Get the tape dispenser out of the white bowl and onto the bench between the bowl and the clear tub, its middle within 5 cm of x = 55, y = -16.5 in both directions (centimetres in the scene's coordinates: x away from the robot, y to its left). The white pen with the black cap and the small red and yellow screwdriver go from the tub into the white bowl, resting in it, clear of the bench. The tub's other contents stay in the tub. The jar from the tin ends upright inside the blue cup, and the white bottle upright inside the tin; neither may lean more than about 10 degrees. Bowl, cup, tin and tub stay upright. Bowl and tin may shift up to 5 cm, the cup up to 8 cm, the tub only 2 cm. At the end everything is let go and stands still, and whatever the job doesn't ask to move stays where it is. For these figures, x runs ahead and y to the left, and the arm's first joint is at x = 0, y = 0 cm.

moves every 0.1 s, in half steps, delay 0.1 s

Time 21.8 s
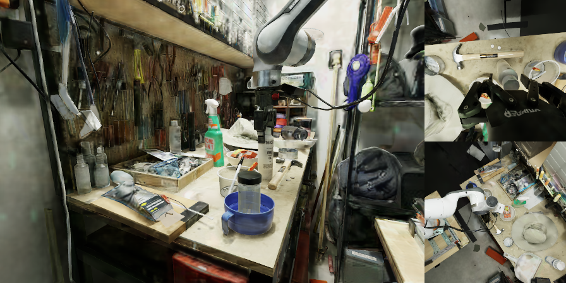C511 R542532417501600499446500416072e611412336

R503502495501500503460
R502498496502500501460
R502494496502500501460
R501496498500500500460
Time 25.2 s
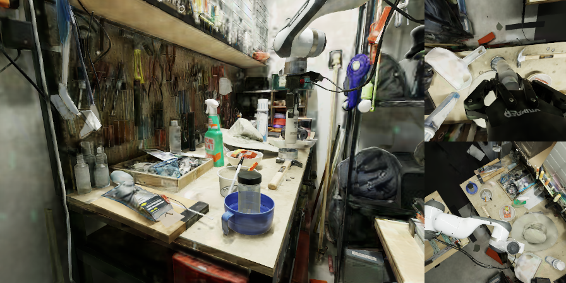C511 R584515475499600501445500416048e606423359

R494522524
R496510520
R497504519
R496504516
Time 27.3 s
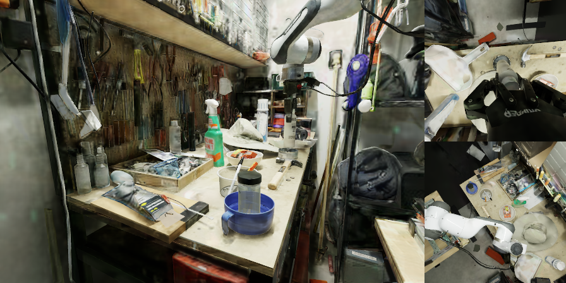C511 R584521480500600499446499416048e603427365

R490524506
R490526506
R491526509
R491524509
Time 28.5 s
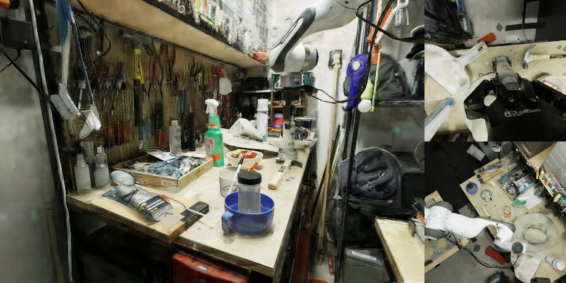C511 R583528480500600498446498416048e601430367

R496526503
R496526503
R497526501
R498526499
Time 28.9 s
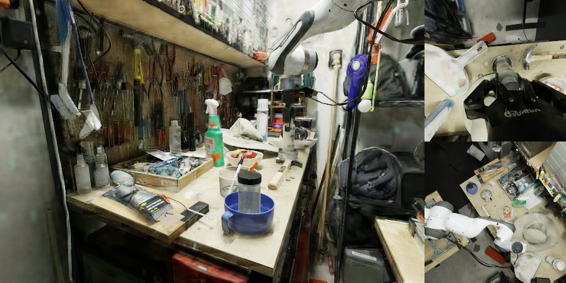C511 R583531480501600498446498416048e601431368

R497522501
R497516501
R497516501
R497516501
R497516501
R497516501
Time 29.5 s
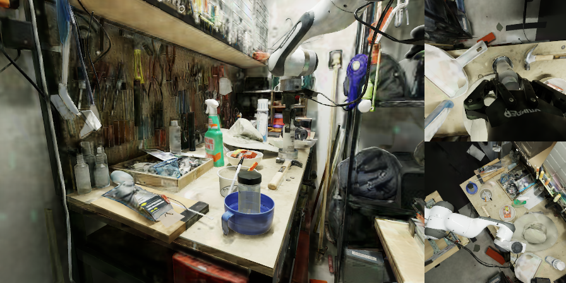C511 R583532480501600498446499416048e601431368

R498516499
R500500500500500500490
hold
hold
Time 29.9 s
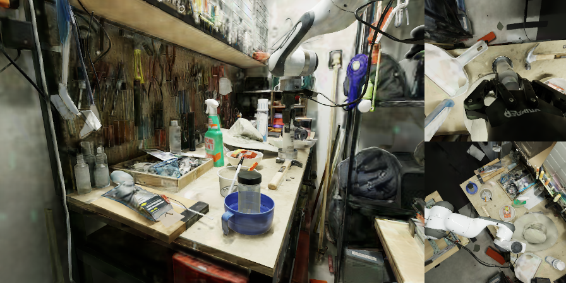C511 R583532480500600499446499416048e601430368

hold
R500500500500500500536
R500500500500500500536
R500500500500500500536
R500500500501500498528
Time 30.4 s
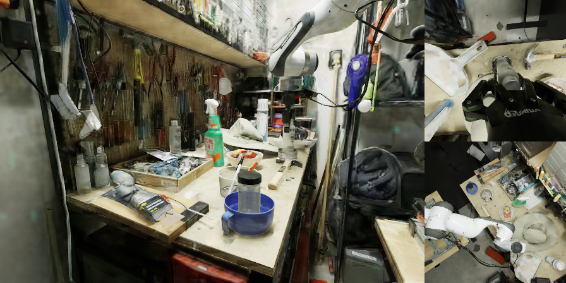C511 R583532480500600499446499416061e601430368

R502498501501500498519
R502498501501500498510
hold
hold
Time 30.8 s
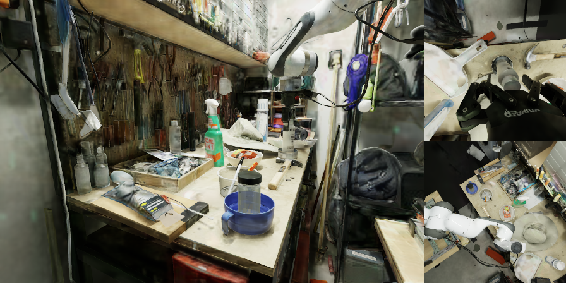C511 R583532480500600499446499416085e601430368

hold
hold
hold
hold
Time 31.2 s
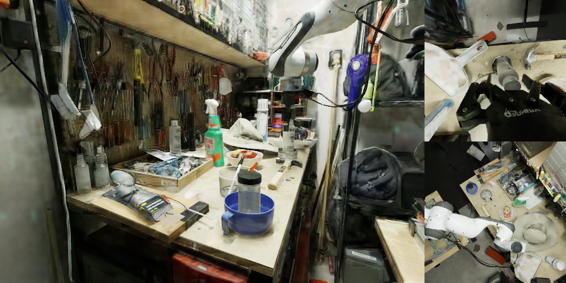C511 R583532480500600499446499416085e601430368

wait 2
R500472500
R500446500
R499406497500488500500
R499376493497478501500
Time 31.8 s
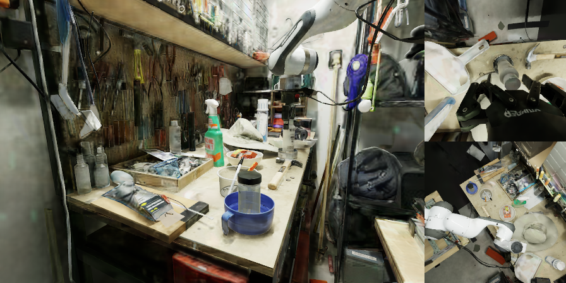C511 R583529481501600500447501415085e602430367

R486380479496464500500
R473398470496456500500
R434442442496442500500
R399480418496432500500
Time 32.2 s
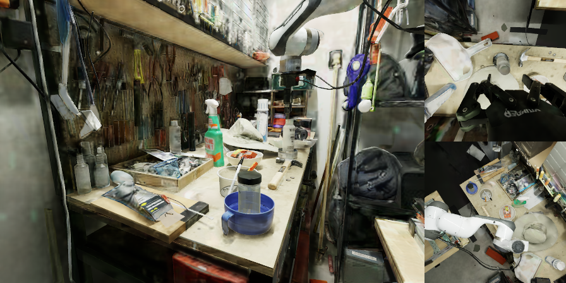C511 R581511480500600501461501408085e604426363

R370512396496426500500
R358530380496424500500
R357546382497422501500
R363556388497422501500
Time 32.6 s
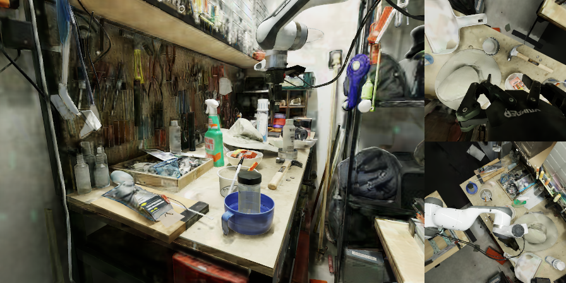C511 R560511467501600500496500400085e602423357

R372570400499424502500
R380582411500426500500
R398582427500434500500
R413578442500442500500
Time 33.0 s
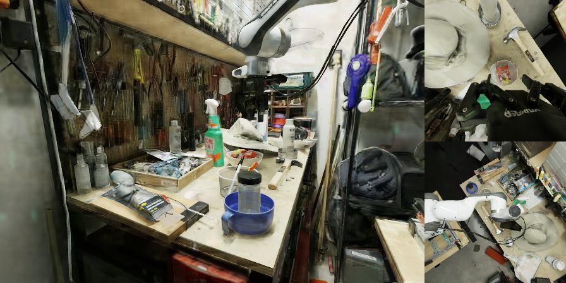C511 R538520452500600500533500406085e598422353

R437564461500456500500
R456552476500466500500
R478534490500478500500
R492522498500486500500
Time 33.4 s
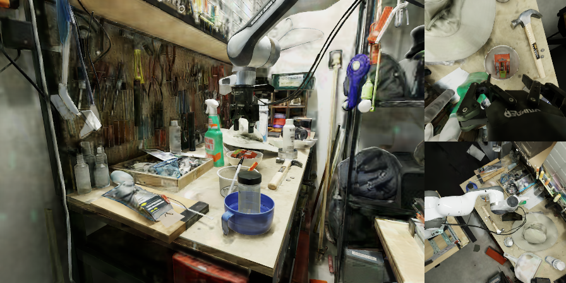C511 R528528445500600500551500414085e595424353

R500514500498492499500
R502512501
R502510501
R502510501
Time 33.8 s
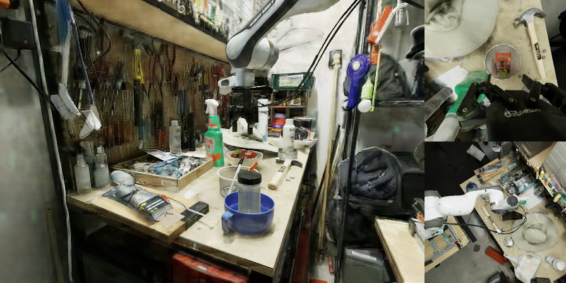C511 R526529445500600500555500416085e594424354

R502510501
R502508501
R499506502
R499502502
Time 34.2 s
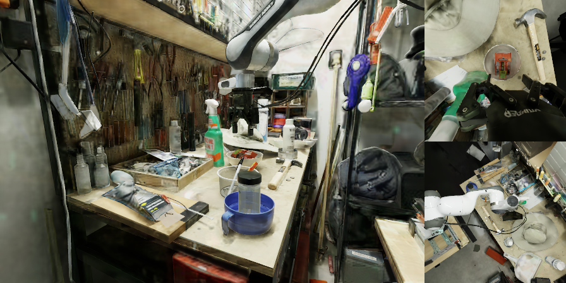C511 R527531445501600500556499417085e594424354

hold
R496496500
R496496500
R496498500
R496498498
R496500498
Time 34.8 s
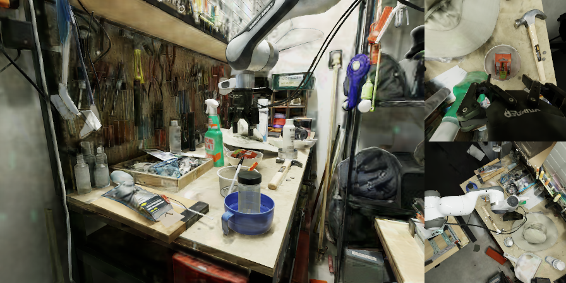C511 R527531445501600500556499417085e594425354

hold
hold
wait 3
R496520500500498500500
R490538502500496500500
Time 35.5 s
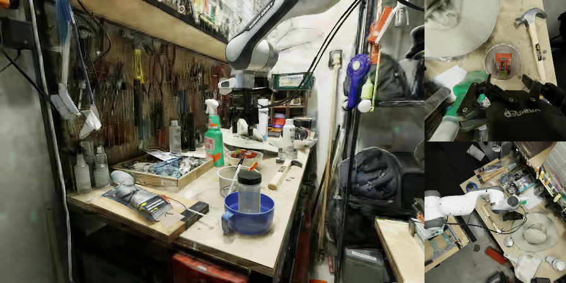C511 R527531445501600500556499417085e593425354

R490564502
R491584504
R494594503
R497594501
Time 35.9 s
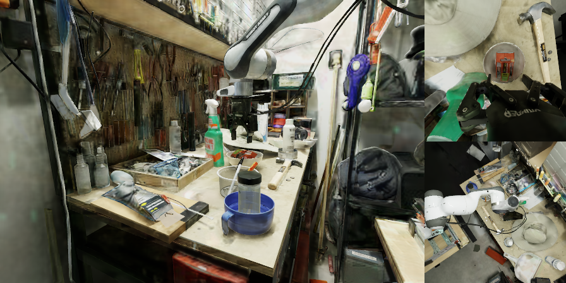C511 R526539445501600499557498418085e591427356

R499576497
R500558496
R501532494
R502512492
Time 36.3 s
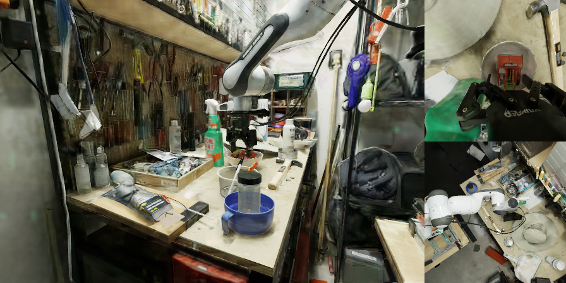C511 R526551446502600499557498418085e587432360

R502502492
R500498491
R500498491502498505460
R502498492502498505460
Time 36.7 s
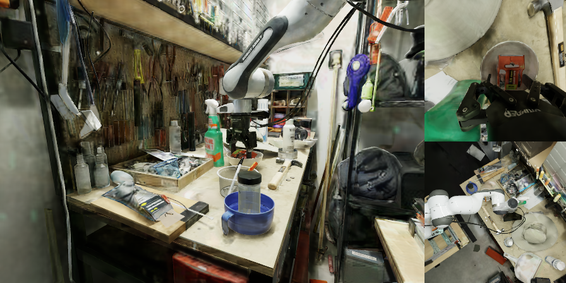C511 R526552446502600499558498418083e587432360

R503498490500498504460
R504496488500500504460
R505494491501500503460
R506492494501500503460
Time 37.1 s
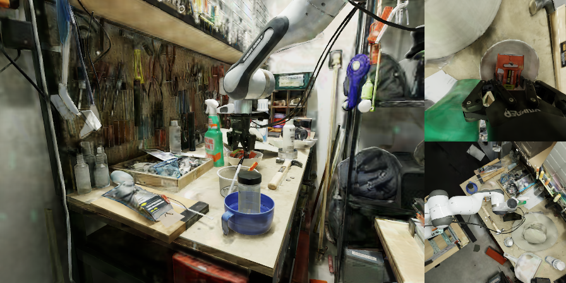C511 R525553445501600500558499419058e587432360

R505494496500500500460
R503494499500500500460
hold
hold
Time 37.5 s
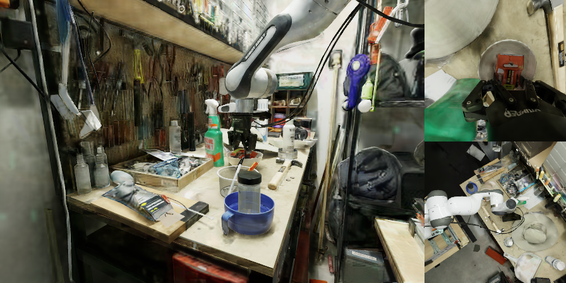C511 R526552444500600500558500418058e589431359

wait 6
R500476500
R499452502
R500424500
R502404501
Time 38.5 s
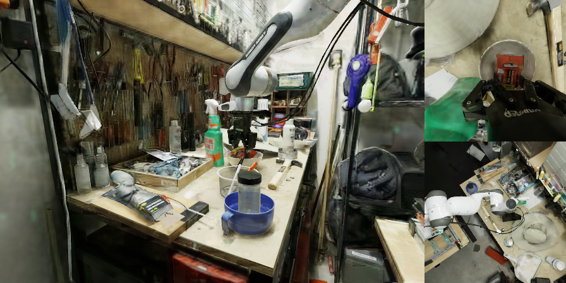C511 R526550445499600500558500418058e589430359

R507400495499516497490
R511406492499532497490
R503430470500552496490
R490452451500564496490
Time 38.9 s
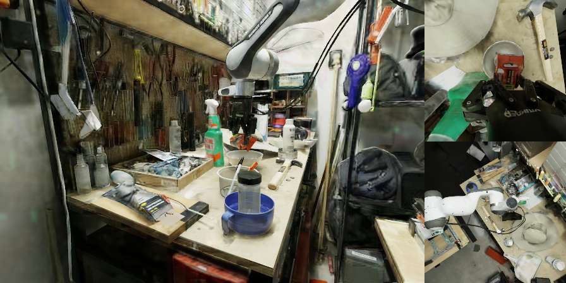C511 R525536444498600500552501414058e593425355

R466476411499580493490
R451490380499592493490
R451500376499592493490
R457506386501588494490
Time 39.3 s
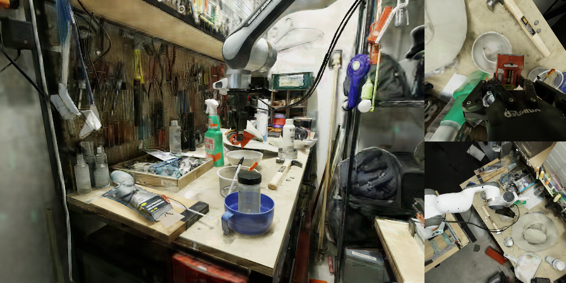C511 R519532432498600498516499401058e594422350

R475524423505566496490
R491542454505546498490
R503562481505528498490
R511574497504518497490
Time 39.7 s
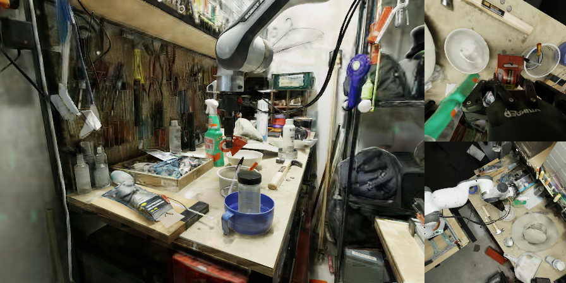C511 R513535419499600498487498401058e593421345

R509582505504512497490
R502588508504510497490
R498580508503508499490
R495568509503508499490
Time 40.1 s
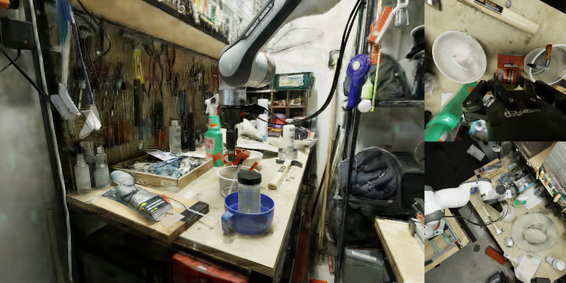C511 R515546418500600499484499401058e590423347

R492544507502508501490
R492524507502508501490
R491510504502508501490
R491504504502506501490
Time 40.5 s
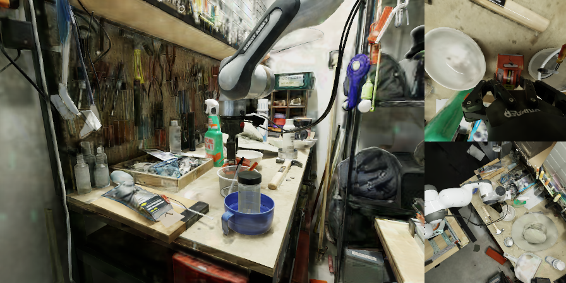C511 R515553418501600499483499401058e588425348

R491504504502506501490
R491504504502506501490
R494504503502506501490
R495504502
R495504502
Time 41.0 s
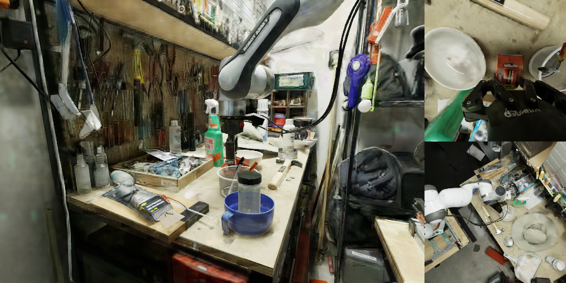C511 R515553419500600500482500402058e588425348

R497504501
hold
hold
hold
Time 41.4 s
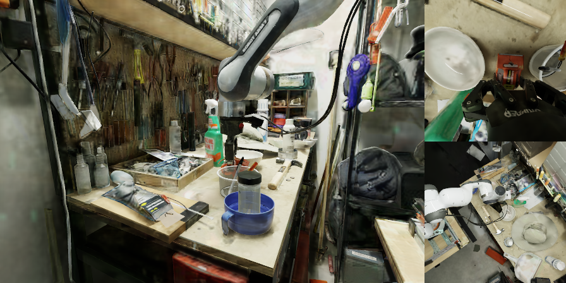C511 R514554418500600500480500402058e587425348

hold
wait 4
R500500500498500499514
R500500500498500499513
R500500500498500499513
